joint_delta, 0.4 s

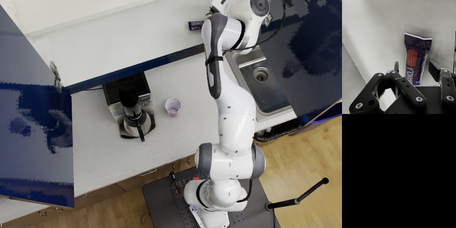R joints -27 -1 2 -82 22 107 -109, 614 -193 677, 52 14 -84, -85 22 -49, 60. Camera -46 209 1693, 32 -12 -94, -34 -94 0

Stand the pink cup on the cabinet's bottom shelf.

R485479492527503446501499
